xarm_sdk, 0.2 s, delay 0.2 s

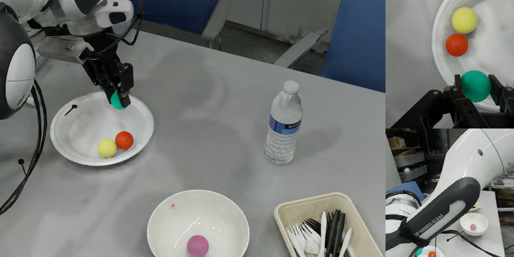R 662 276 92, -1 -31 -95, 2 95 -31, 39. Camera 105 -353 835, 56 43 -71, 61 -79 0
arm.set_servo_cartesian([661.9, 276.0, 92.0, -162.1, -0.4, 178.7])
arm.set_gripper_position(375)

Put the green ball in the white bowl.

arm.set_servo_cartesian([625.2, 199.6, 122.1, -166.9, -0.2, 178.8])
arm.set_gripper_position(363)
